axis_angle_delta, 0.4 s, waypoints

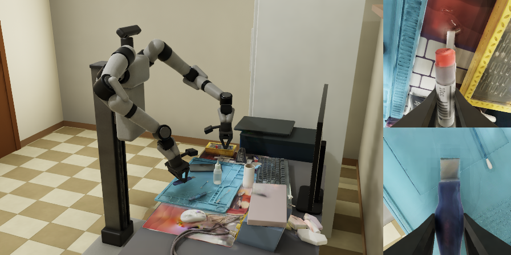R 355 -245 47, 18 29 -94, 85 -53 0, 30. L 451 124 69, 1 -1 -100, -29 96 -1, 17. Camera 900 -1663 843, -31 89 -34, 94 33 0

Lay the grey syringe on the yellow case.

right position: -0.6 -3.7 0.0; rotation: -0.55 0.59 -0.60 0.9; gripper: 0.0
left position: -1.5 2.8 0.4; rotation: 0.19 0.14 -0.97 2.4; gripper: 0.0
